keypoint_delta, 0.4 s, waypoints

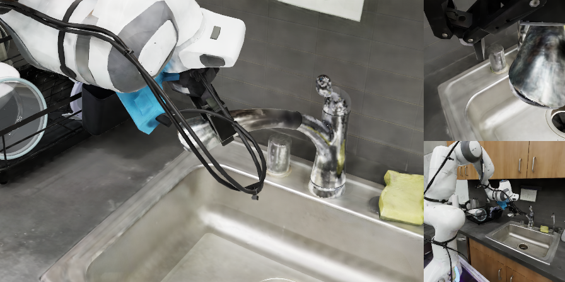R 3 519 833, 25 90 35, 46 21 -86, 88. Camera 698, 0 55 83, 100 0 0

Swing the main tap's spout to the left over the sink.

R487495545513496501476509498
